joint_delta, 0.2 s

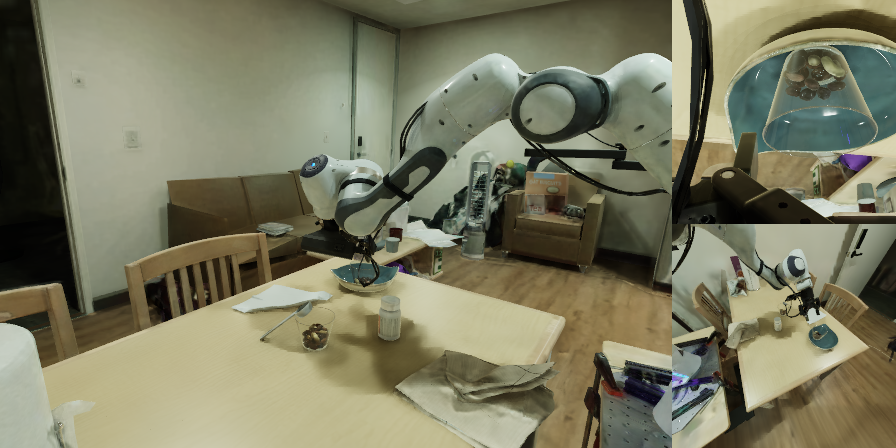R joints 9 44 -12 -83 -37 124 109, 732 -126 119, 6 -62 -78, 100 9 0, 88. Camera 210 756 469, 53 -81 -24, -83 -55 1

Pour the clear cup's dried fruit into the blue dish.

R483535493506500537502500
